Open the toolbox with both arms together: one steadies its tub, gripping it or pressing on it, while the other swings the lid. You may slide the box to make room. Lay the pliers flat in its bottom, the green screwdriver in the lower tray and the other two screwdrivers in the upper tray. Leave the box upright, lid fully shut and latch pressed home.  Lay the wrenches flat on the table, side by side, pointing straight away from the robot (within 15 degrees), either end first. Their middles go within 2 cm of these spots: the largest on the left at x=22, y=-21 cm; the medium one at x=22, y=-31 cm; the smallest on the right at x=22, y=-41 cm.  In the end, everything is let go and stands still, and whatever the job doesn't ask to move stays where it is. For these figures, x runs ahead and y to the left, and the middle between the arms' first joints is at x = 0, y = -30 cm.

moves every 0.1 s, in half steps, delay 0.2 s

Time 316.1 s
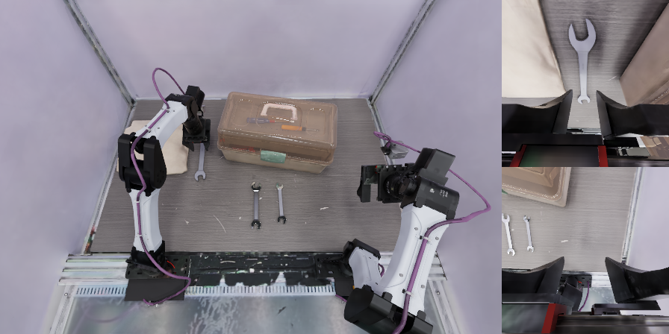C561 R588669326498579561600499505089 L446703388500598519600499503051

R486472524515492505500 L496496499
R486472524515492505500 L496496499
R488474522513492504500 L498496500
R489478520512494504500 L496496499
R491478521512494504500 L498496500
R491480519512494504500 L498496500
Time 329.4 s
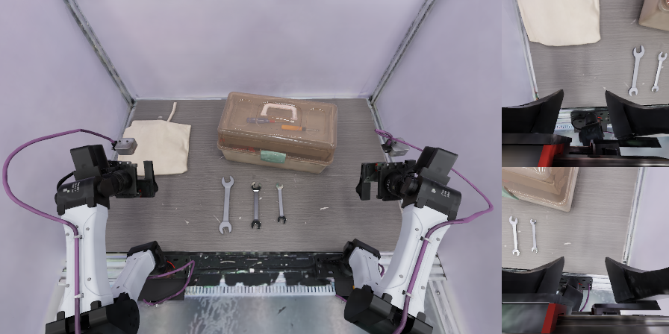C561 R586666328494577564600501508089 L413669331505579561600497496090

R500492510 L516476511510520500500
R500494510 L514476510511516498500
R501494508 L514476512511514498500
R501494508 L514476512511512498500
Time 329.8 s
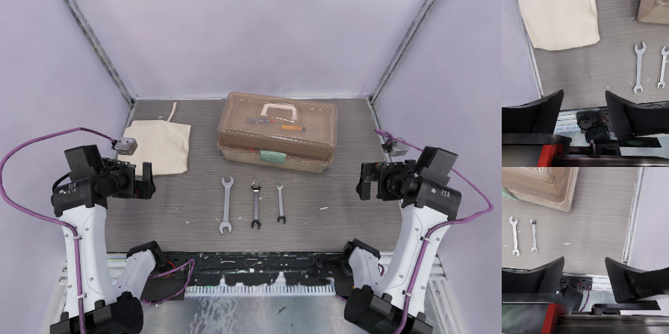C561 R586666328494576564600501508089 L412668331507578562599500489090

R499494508 L512476512509512497500
R498494510 L512478512509512497500
R500494510 L512478512509512497500
R501494508 L512478512509510497500
R501494508 L512478512509510497500
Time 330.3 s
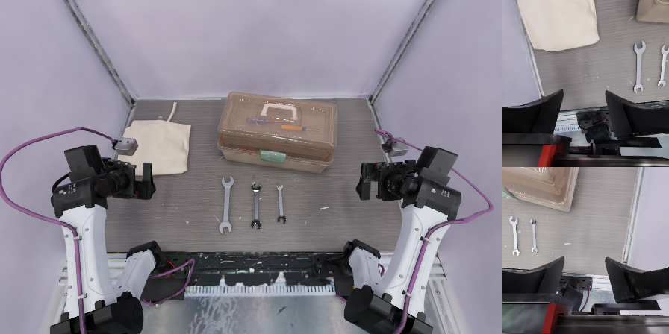C561 R586666328494576564600501508089 L412668331507578562599500488090

R499494508 L512478512509510497500
R499494508 L512478512509510497500
R499494508 L512478512509510497500
R501494508 L512478512509510497500
R501494508 L512480512509510497500
R501494508 L511486508507508497500
R499494508 L507494505502506498500
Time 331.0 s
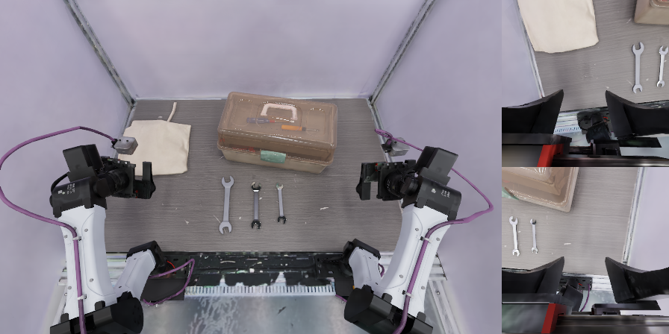C561 R586666328494576564600501508089 L413666332508577564599500487090

R499494508 L503498505
R499494508 L503498505
R499494508 L502498502
R499496508
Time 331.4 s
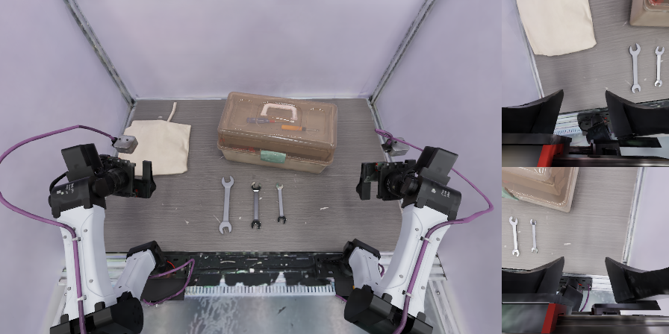C561 R586666328494576565600500508089 L414665332510576565599500485090

R499496508
R499494508 L502498502
R499496508 L502498502
R499496506 L502500502
R499494506
R499496506
R499496506
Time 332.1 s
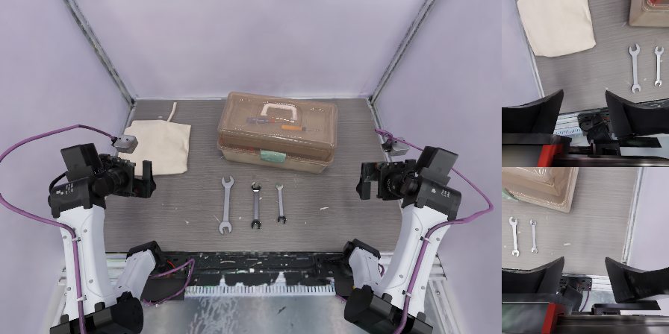C561 R586666328495576565600500508089 L414665332511575565599500484090

R499496506
R499496506
R499496506
R499496506
R499496504
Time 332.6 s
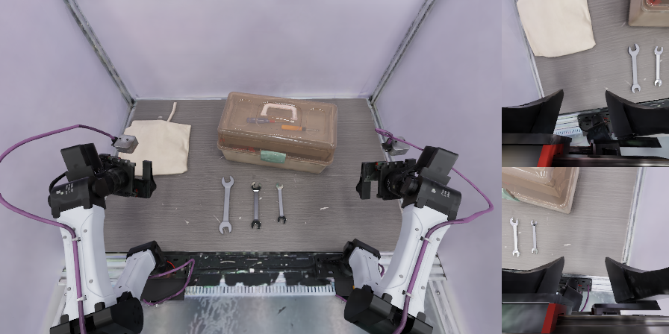C561 R586665328494575565600500508089 L414665332511575565599500483090

done
